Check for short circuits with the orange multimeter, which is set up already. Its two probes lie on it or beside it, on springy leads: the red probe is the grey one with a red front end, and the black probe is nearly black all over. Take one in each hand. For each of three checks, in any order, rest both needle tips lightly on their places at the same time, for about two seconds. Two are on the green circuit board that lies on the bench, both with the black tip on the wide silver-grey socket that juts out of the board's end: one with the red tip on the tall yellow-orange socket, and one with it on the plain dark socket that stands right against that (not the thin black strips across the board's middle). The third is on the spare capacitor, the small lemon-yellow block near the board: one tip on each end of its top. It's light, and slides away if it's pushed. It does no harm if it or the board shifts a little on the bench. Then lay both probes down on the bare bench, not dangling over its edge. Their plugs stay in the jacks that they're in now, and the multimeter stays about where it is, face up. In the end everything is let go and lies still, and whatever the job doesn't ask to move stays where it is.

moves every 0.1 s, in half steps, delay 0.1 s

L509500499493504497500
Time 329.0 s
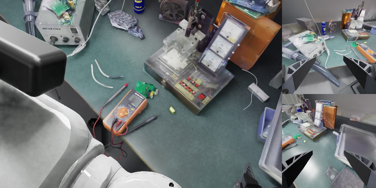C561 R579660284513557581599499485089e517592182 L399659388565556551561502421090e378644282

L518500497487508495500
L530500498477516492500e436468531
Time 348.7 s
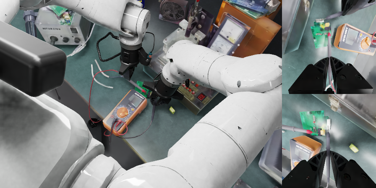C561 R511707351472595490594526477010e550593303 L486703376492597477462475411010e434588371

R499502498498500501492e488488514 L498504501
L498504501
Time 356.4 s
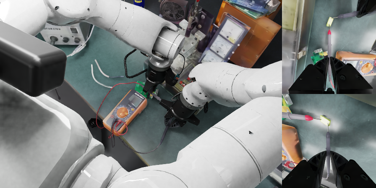C561 R522708330465592484587525457010e557586295 L508706364487599490451485414010e456591359

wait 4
R499492498 L500484500
R499486498 L500468500
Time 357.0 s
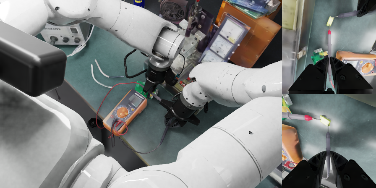C561 R522708330465592484587525457010e557586295 L507706364486599490451485414010e456590359

R500478500500504497492 L490458503502484496492
R502474499500510493492 L478456504506468491492
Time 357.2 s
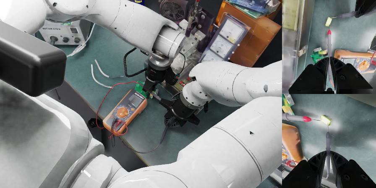C561 R522707330465592484586525456010e558585295 L507703364487599490453485413010e455588361

R500480497500514490492 L471470504505462489492
R499490496500514490492 L470482502505462489492
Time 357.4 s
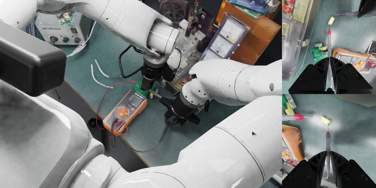C561 R522704330468593486585522452010e558582294 L504699364491599492464489407010e448585365

R498496494501514492492e515498480 L467494499505462489492e434494532
R499498496503514490492e517506476 L467500494502464489492e441492525
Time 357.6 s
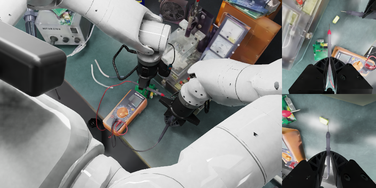C561 R522704330471595487583519448010e559581293 L501698365495600494477493403010e441585369

R495498496501516492492 L466498504506464491492
R492500496501514492492 L468498503505462489492
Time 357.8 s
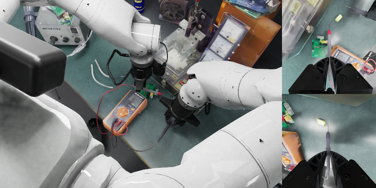C561 R523704329474596490581516443010e560581291 L497699365499600495489495401010e435585371

R495500496503514490492 L469500498505462489492
R497500495500514490492e517520473 L467500499505462489492e458484510
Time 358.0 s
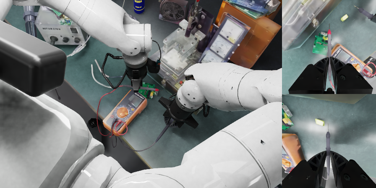C561 R522704329476597492578514439010e561581290 L494699365504600498503498400010e429585373

R498502494500514490492e521530468 L469498498505462489492e461482508
R493504497503516493492 L463496507509464491492
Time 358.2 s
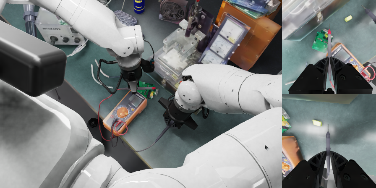C561 R522705329481598493575510435010e562583288 L491699365508600500517499401010e424585374

R493504497501516492492 L465498503506464491492
R495504496501514492492 L464502501506462491492
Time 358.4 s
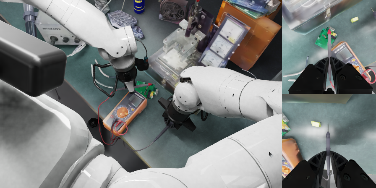C561 R522705329483598495572509431010e563585287 L488699365511599505530502405010e420584375

R495504496503514490492e511534475 L466502500506462491492
R495506493502514489492e515542470 L463502497504464492492
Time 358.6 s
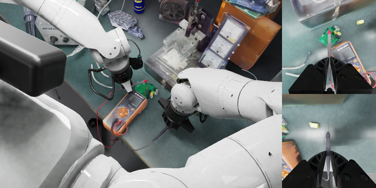C561 R522706329487599497568506427010e564586286 L485699366513599509543503410010e416585375

R492506496501516492492 L464502498506462491492
R493506497501514492492 L463504500506462491492e449528497
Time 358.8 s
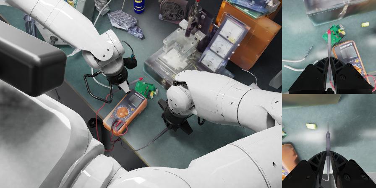C561 R522707328491600498564504423010e565590283 L482699366515598514555503417010e411586375

R495512496501514492492e502534486 L463512497503464490492e449534495
R494518495501512492492e503544483 L466516497505462489492
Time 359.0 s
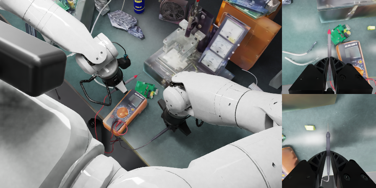C561 R522707328495600499560502420010e565592283 L478700366516597518566503425010e407588375

R493522497500508497492 L473538497503470493492
R496522501 L482558496501480494492
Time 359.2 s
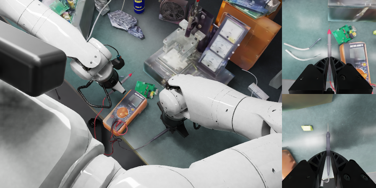C561 R522710327497600499557501418010e565596281 L475702367517596522575502434010e404592374

R500518503 L489564498500490497492
R498514501e500530483 L493560493
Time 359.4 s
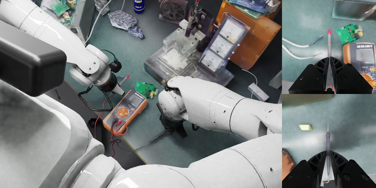C561 R522712328497600499556501417010e564598282 L473708367517596524579501439010e404596374

R500510500e502532479 L500536497e504532495
R500506500 L500518497e498522494
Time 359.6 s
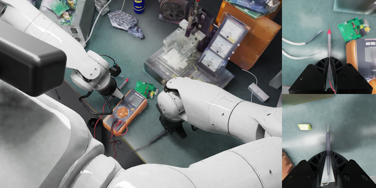C561 R521713327498600499557501418010e564600281 L473713366517596524579501439010e405599373

L504506499
hold
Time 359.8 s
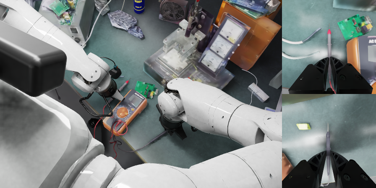C561 R521714327497600499556501417010e564602280 L473715366517596523579501439010e405601373

L504498502
L504496502
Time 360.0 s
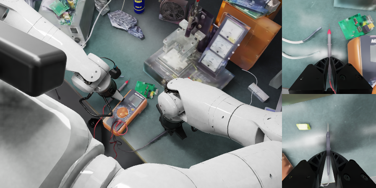C561 R521714328497600499556501417010e564602280 L472715366517596523579501439010e404601373

L504496502
L502498503
L501498502
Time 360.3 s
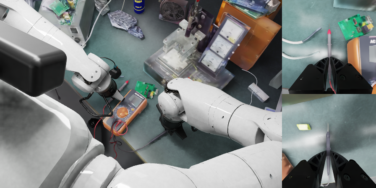C561 R521714328497600499556501417010e564602280 L473715366517596523579501439010e404601373

hold
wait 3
R500504500500500500516 L500500500501500502516
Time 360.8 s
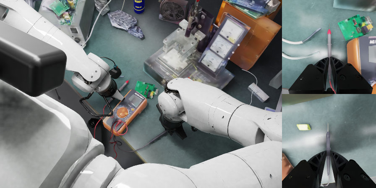C561 R522714328497600499556501417010e564602279 L473715366517596523579501439010e404601373

R500506500500500500516 L500500500500500500516
R498490501500500500512 L502484499500500500512
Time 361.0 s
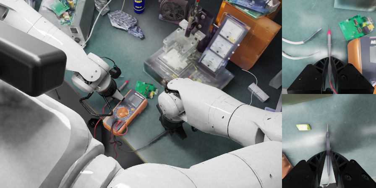C561 R522714328497600499556501417017e564602279 L473715366517596524579501439017e404601373

R497470500e508500480 L500470500
R498444501e515492470 L501444502
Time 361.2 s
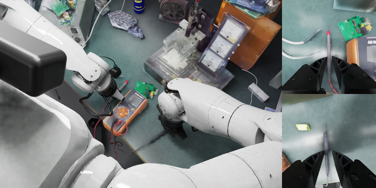C561 R522713328498600499556500417024e565602279 L473713366517596524579501439024e404600373

R497430500 L500428503
R504422499501500502540 L491418511502500499540
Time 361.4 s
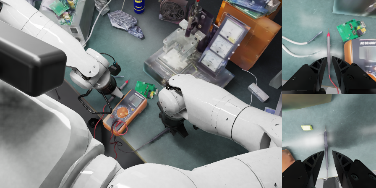C561 R522707327498600499556500417024e566601276 L473707366516596524579501439024e402597373

R514418495503500500540 L478418518502500499540e435466492
R531424485503500500540e520474442 L459426529500500500540e417470483
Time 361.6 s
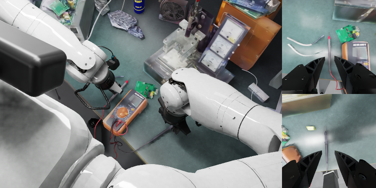C561 R523699327498600499556500417047e568597272 L471699367517596524579502438047e397593373

R541428478501500502534e519478430 L446434534499498498533
R539446479501502502522 L452452532502496499521
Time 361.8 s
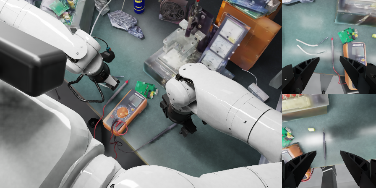C561 R526691325497600499557501418075e570595267 L467692369517596523578501438076e389590372

R528462485501500502509 L464466526502496499508
R514482492 L479486512
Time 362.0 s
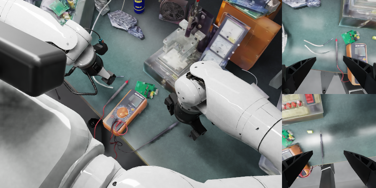C561 R530686323497600499556501417089e571593261 L463687372517596524579501439089e383587369

R504492499 L492496506
L496502498
